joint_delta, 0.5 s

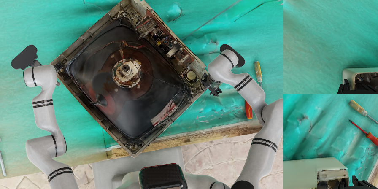R joints 53 80 -125 -66 -104 -96 267, 322 -287 111, -17 -10 -98, -80 -56 20, 22. L joints -57 -100 70 37 155 84 -213, 484 291 91, 20 -2 -98, 55 -82 13, 23. Camera 253 97 1449, 7 -9 -99, -15 -99 8

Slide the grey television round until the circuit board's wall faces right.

R489490493499509466502495 L487484484504493475504494
